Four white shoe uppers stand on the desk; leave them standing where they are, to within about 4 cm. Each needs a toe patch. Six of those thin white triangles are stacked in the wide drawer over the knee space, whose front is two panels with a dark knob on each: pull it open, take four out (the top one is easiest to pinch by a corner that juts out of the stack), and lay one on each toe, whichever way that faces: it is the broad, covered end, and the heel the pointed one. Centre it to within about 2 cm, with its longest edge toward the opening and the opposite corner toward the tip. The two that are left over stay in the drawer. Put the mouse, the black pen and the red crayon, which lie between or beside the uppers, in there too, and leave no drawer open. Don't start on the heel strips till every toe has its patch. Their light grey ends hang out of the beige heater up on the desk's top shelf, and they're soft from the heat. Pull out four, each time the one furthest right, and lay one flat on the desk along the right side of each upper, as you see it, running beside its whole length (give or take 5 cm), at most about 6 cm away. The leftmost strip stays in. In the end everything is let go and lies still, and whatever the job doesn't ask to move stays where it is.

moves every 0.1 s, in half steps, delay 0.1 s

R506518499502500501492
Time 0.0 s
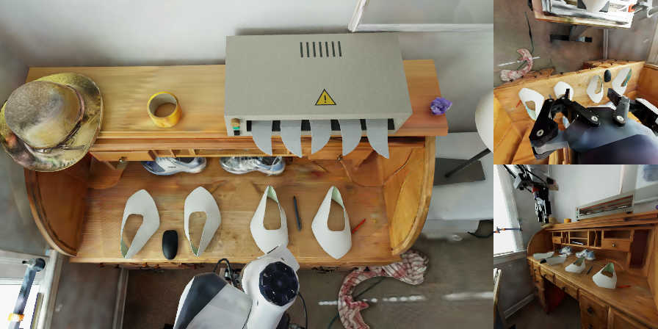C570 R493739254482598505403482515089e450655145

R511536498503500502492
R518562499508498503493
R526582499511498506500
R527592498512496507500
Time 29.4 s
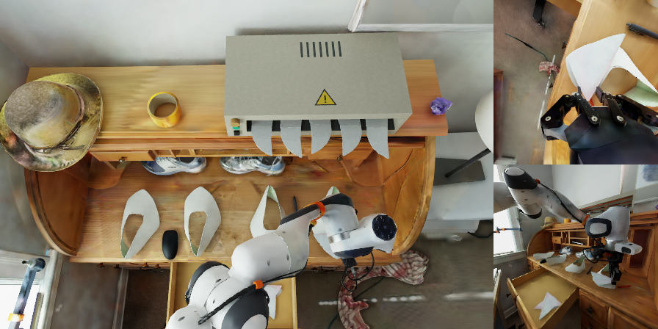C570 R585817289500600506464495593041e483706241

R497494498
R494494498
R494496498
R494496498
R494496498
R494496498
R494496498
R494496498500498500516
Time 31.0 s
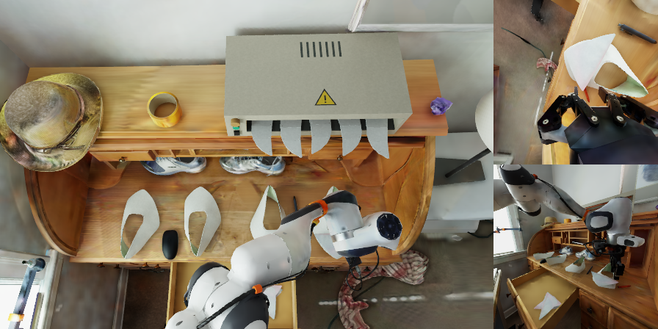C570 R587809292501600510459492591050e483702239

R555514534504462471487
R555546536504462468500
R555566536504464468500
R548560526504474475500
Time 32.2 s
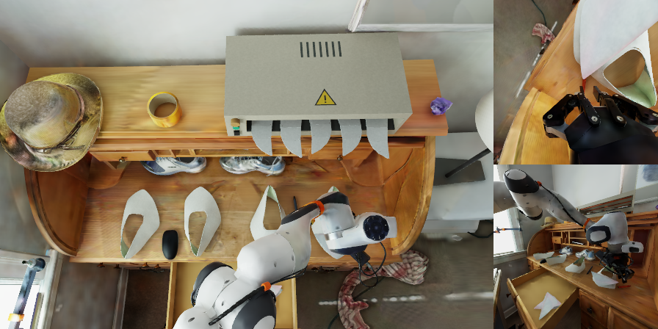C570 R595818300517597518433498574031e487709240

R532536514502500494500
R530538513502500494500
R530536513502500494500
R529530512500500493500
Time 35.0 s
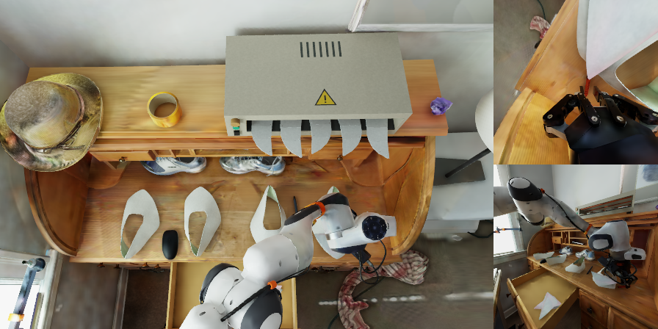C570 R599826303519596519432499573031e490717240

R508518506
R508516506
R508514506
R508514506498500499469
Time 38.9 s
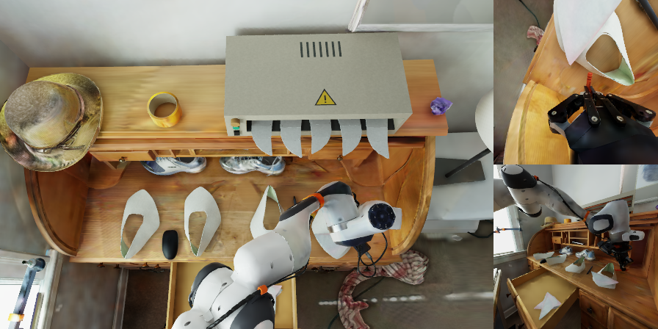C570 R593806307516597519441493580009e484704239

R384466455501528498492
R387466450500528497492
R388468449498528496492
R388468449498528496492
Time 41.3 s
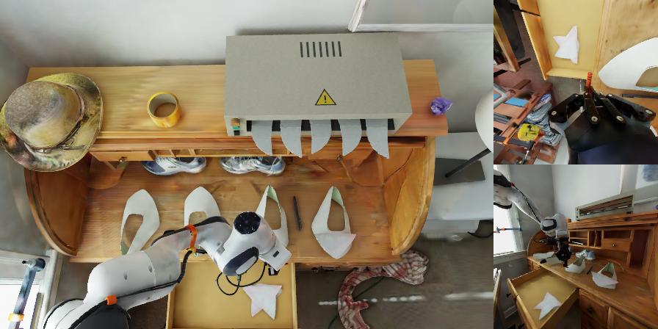C570 R518805266528593476504524597009e416682226

R397516437499504514492
R397520440500504513492
R396530445504506511492
R398538449507506510492
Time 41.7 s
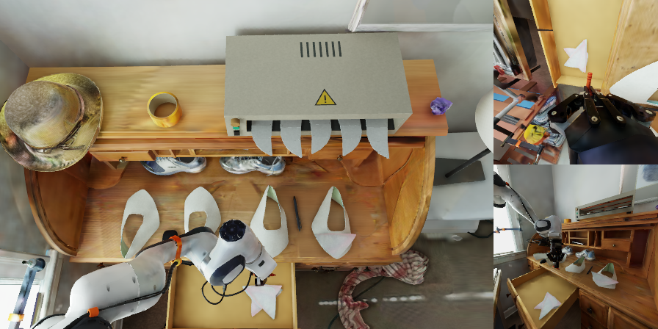C570 R507807257527592471506528596009e409680220

R401548455514508508492
R406558462518508506492
R410568467523510502492
R414572471526512502492
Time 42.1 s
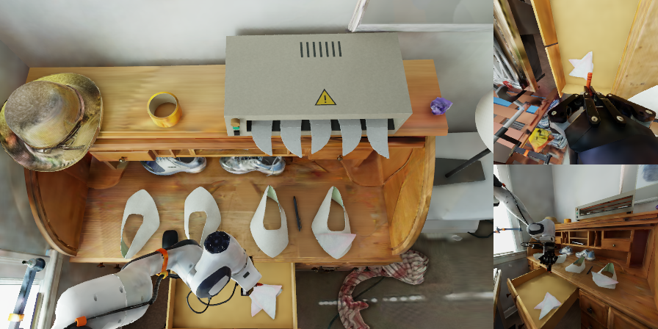C570 R497813250527592472510527596009e405679215

R416574475528512499492
R420574477528512499492
R422572477530514497492
R428570479528514499492
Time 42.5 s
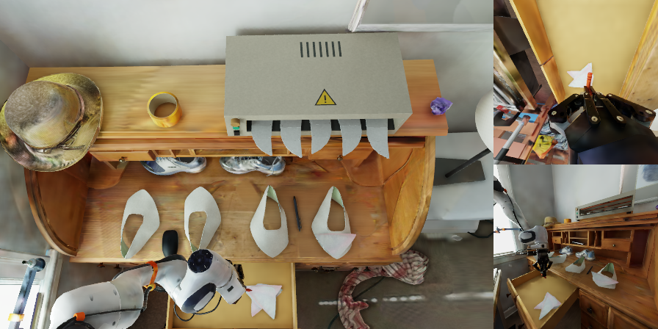C570 R487825246530593480516516597009e403681215

R432568481528516499492
R436564485527518500492
R443564492523518502492
R452562501520520503492
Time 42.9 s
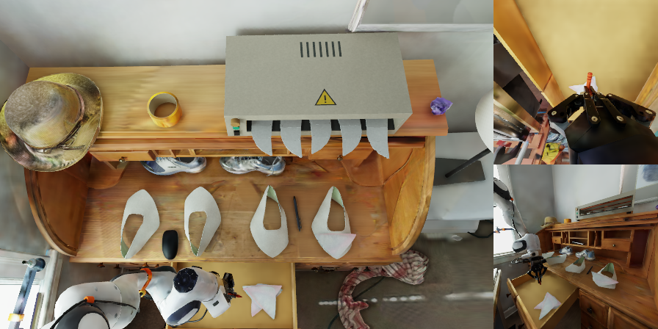C570 R478838241533594488525504597009e404685221

R472542511515514504492e517530540
R486542515508516503492e509534534
R494540515505516504492
R489542512502518507492
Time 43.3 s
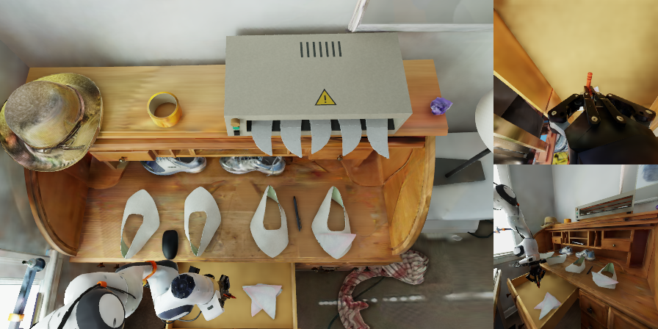C570 R473846241530595490533499594009e407690227

R487538508502516507492
R488532506502514507492
R488526506502510507492
R486520505504508505492
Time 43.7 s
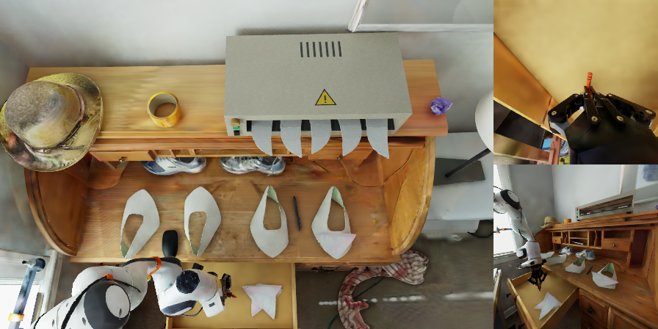C570 R473852242528595488539500592009e407696231

R486518505504506505492
R486516505502506504492
R486514505502504504492
R488512506502504504492
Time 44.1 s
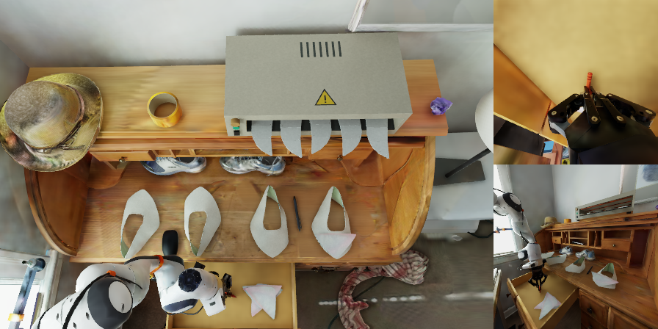C570 R473856242527596487542501591009e407699233

R488506503504504505492
R488500503505504504492
R488496503505502504492
R486492505
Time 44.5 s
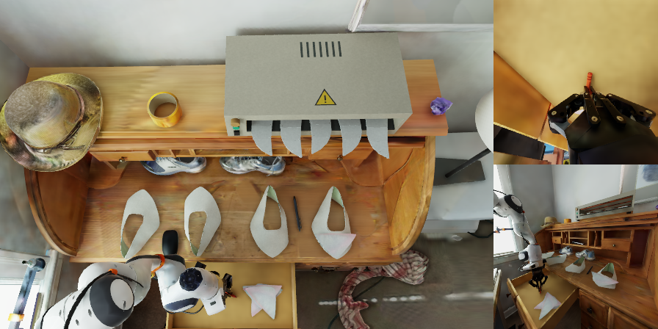C570 R473858242526595487543501590009e407701234

R486492505
R486490505
R489490504
R492490504
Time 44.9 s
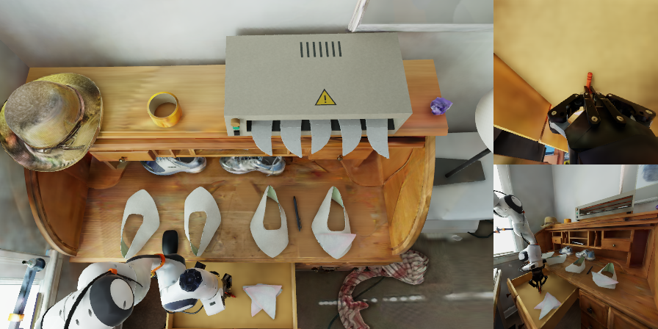C570 R473858242526596487543500590009e407701234

R492488504
R495490504
R496490502
R500492497
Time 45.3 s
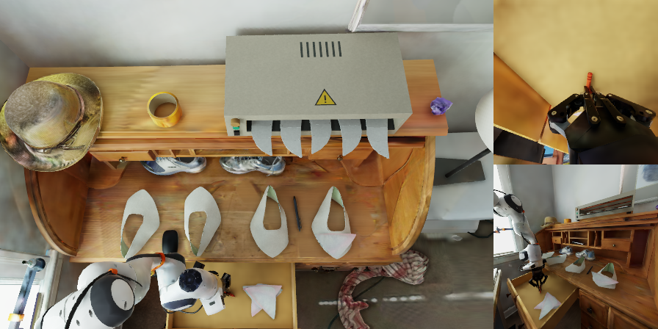C570 R472858243525596488543500590009e408700234

R502494494
R503496492
R502498494
hold
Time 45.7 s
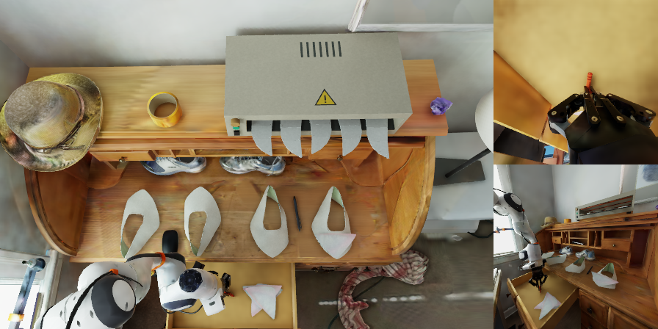C570 R472857243524596488543500590009e408699234

hold
hold
hold
R502500501500500500517
R502500501500500500517
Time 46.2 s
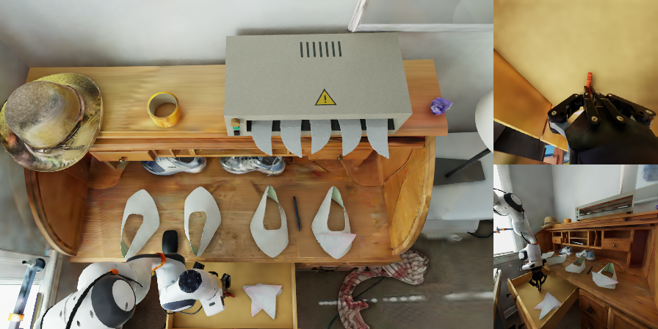C570 R472857243525596488543500590009e408699234

R502496501500500500516
R502490501500500500507
R510462497502506501500
R520436493503510502500
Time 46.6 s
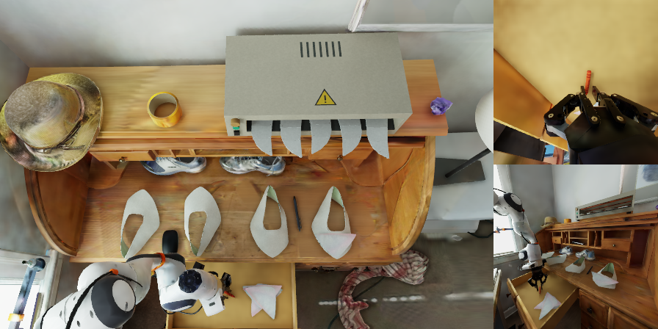C570 R472856243525596488543500590025e409698234

R542440484506522505518
R556452475510532510518
R566472469513540512529
R572490467515542516519
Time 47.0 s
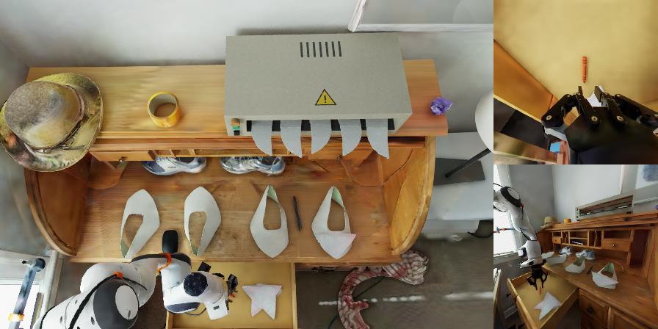C570 R478849240524596489552497586041e414692233

R576500472515542516524
R576504475515542516514
R576506479515542516513
R576508479515540516500
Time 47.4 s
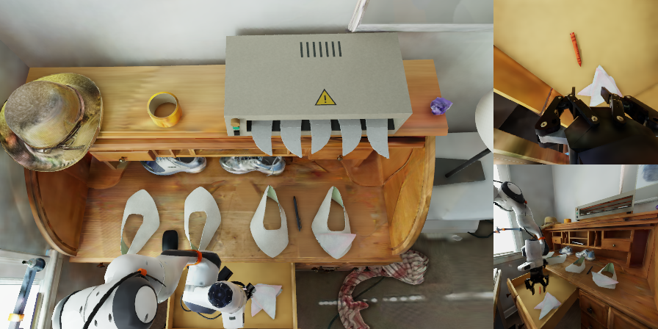C570 R490848234516598490569496572067e424691237

R576510479516540515500
R578512479515540514500
R581516478513540512500e594514525
R580518480510538513500e592518521
